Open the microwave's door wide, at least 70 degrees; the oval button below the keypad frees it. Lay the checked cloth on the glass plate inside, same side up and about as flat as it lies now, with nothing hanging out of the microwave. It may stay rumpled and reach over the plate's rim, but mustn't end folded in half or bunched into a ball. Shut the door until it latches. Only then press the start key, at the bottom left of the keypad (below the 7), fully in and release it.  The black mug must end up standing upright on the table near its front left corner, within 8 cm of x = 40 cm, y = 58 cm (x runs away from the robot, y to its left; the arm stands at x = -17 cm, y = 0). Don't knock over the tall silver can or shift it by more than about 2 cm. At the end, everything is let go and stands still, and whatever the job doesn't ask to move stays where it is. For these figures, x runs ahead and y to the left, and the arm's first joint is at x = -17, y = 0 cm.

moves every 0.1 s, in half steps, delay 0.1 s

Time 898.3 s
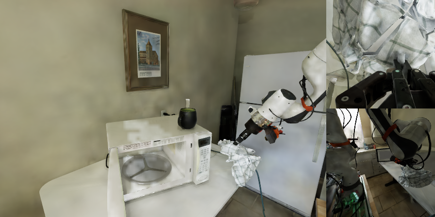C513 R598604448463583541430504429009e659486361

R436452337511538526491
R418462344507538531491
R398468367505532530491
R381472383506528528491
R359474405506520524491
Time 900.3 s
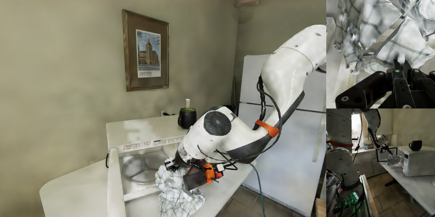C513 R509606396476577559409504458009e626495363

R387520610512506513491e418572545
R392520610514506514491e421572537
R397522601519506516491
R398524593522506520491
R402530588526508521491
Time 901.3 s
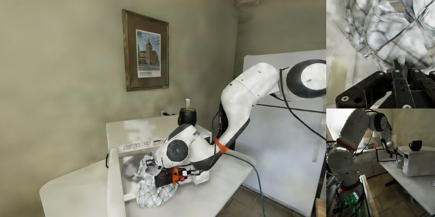C513 R490619431478560577405506468009e605517375

R418534577530506521491
R418534577529506520491
R418534575525504519491
R416534574521504517491
R419534573519502516491
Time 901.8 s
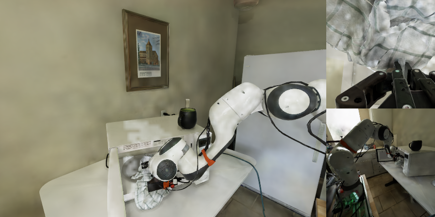C513 R483629447480545587403505475009e595534377

R419534573519502516491
R431522550516500513491e464616483
R442512526513498512491
R451504504510496508491
R458504492505494509491
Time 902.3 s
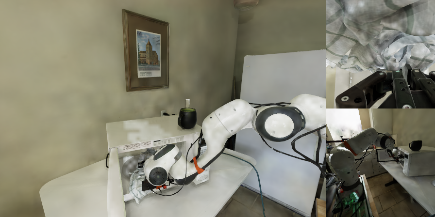C513 R477634458481537591402503479009e590550378

R463504490503494508491
R468504489501496507491
R470504490500496506491
R478504491500496506491
R485504494
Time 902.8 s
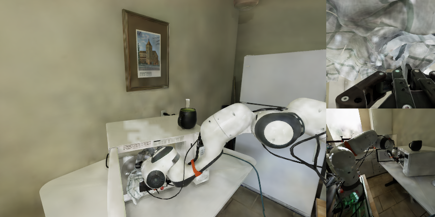C513 R474634458480535592403502478009e589553376

R491504496
R496504499
R498504499
R498504499
R498504499
R498504499
R501504498
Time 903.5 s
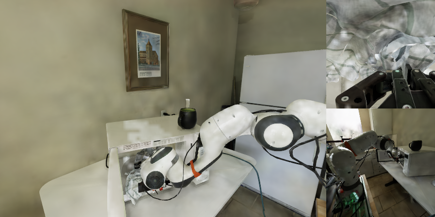C513 R472634457479534591403502477009e588555375

R501502498499500502514
R503500499500500500500
R503500499500500500515
R501494503500500500507
R500484504
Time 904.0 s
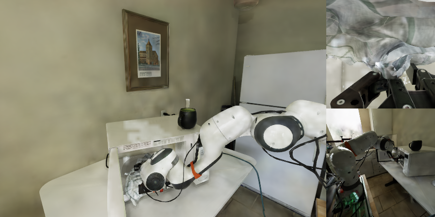C513 R472636457479535591403502476024e588555375

R500476506
R500478506
R502482505
R503488503
R506492502
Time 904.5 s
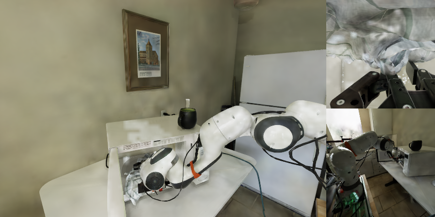C513 R472635457478535591403501476024e588556375

R506496500
R510492487496500499507
R512490475494498498507
R520478444486496497500
R528468419480494496500
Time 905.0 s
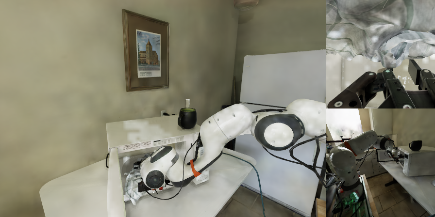C513 R472633457478535591403501476031e588554375

R534474393474492494500
R540482378471490493500
R544504380471490491493
R546524385473490491493
R542544411478492491493
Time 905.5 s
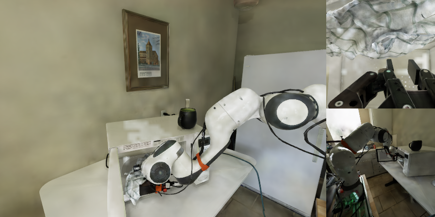C513 R475630439475549584404500471027e592538373

R537558435481492493500
R526558463487494495500
R516554483490496498500
R499534508497498501500
R485520526502498505500e490528504
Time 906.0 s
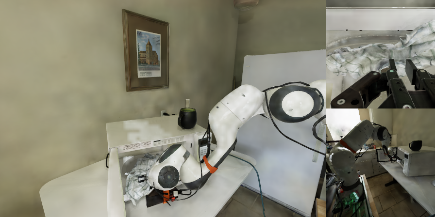C513 R480639429474557578405502467022e594533373

R475516540507498505500e486538503
R467514551510498506500
R460516553512498507500
R453516552514496508500
R449516551514496508500
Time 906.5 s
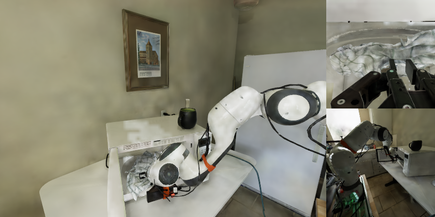C513 R480639437474555579405502468022e593536375

R448514550514496508500
R447514552514496508500
R447512552514496508500
R454512540512496507500
R459512527511496504500
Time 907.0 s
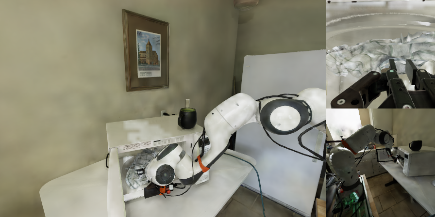C513 R476639447473550583405501469022e591543376

R468504509509494504500
R473498498507494503500
R485472479506496502500
R494448461
R510430437500498500500
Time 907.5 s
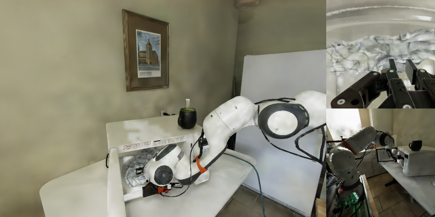C513 R474639448472548583405500468022e591544376

R528418419494498498500
R553418400486500492500
R571420388480500490500
R586418382477500487495e571354464
R596414379474498483495e582356462
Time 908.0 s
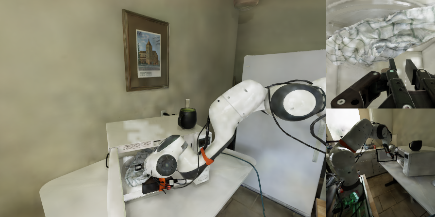C513 R476626434471554579406497467022e596529372

R604404380473494483487
R607394379471492482491
R610388380470490484484
R611384383470490484492
R585416418481490488493
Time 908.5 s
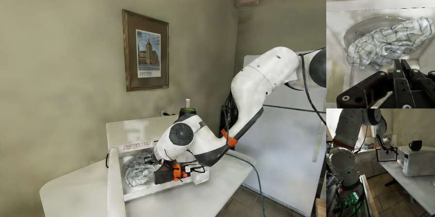C513 R491608413475571566406498467003e611506366

R558450452490492492500
R530484478496492494500
R513506490498494495500
R500510494498494495500
R494506493499494497500
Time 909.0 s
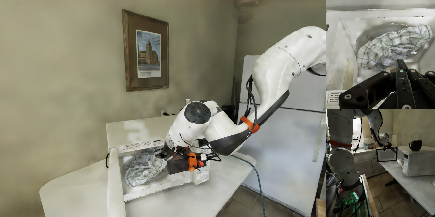C513 R501599405477575561406499466000e622496361

R490500492
R490500494
R493500497
R494500500
R495500502
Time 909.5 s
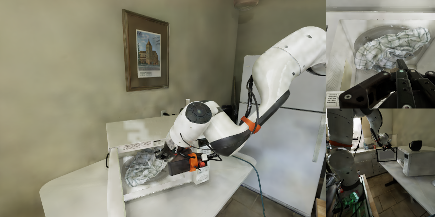C513 R501600404476576560407500463000e622496361

R494500504
R495500502
R495500502
R495502502
R496502500
R496502500
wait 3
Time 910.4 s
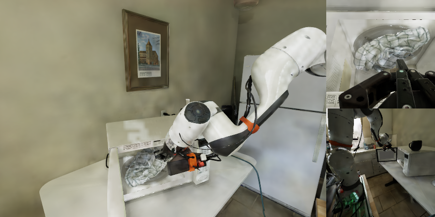C513 R500600404476576560407500463000e622497362

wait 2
R487482445493488501500
R472466392486476503500
R465450346477466504500
R466436327474462505500
R473428325474462505500
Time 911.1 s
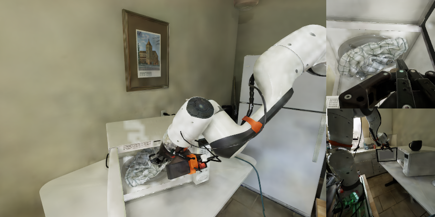C513 R494597388468580550413495452000e622496360

R480430330475460503500
R483436332475460503500
R483440334474460500500
R473446341476460501500
R461450349478460500500
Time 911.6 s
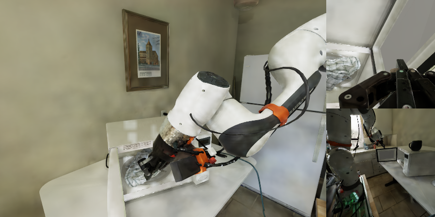C513 R486585353455586524429482432000e625493355

R436460369487460499500
R411476383492460499500
R386494398500462496500
R368508404505462493500e372594496
R360516409509464493500e363610482
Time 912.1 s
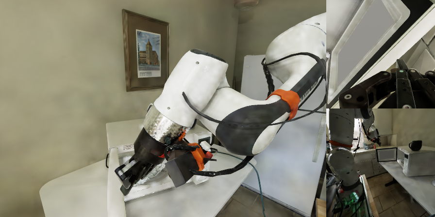C513 R476576330450586508447477418000e620496355

R357520415513466494500
R386548435511474494500
R413572454510482496500
R455590482507492494500
R488592497506498496500
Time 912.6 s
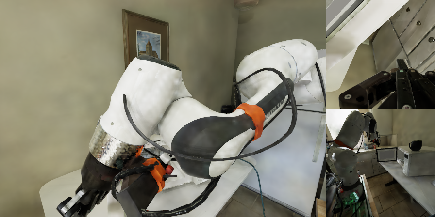C513 R455583314453588501466482408000e600514352

R532564513504504495500
R565532522503510497500
R601508532503514497500
R630496541504518495500
R665490557503524493500
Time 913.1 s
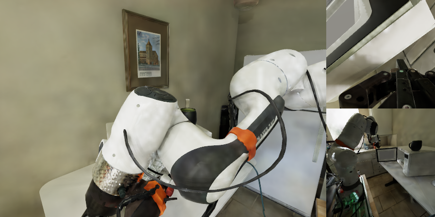C513 R458594315456590500465483408000e599515353

R692492568502528490500
R712496585501534487500e666364478
R724498598503536488500e679370462
R724500618504540489500
R719498631506542490500
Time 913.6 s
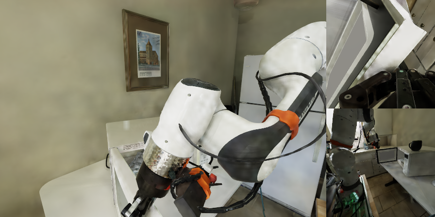C513 R484593325461592504453484413000e618498354

R706496647506542491500
R694496655507540492500
R678494664509536493500
R663492669509534495500
R644492672509534495500
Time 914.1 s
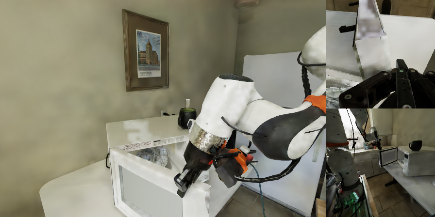C513 R514594350470595513434489426000e641486346

R630492675507534494500
R611494674507532494500
R596496670505530493500
R578498660503528493500
R565498651503526493500
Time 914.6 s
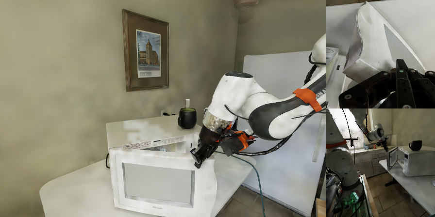C513 R531593383477595522421494439000e652484343

R550498639503522493500
R536498631503520493500
R520502618502514494500
R510506610500510494500
R505510601500506494500
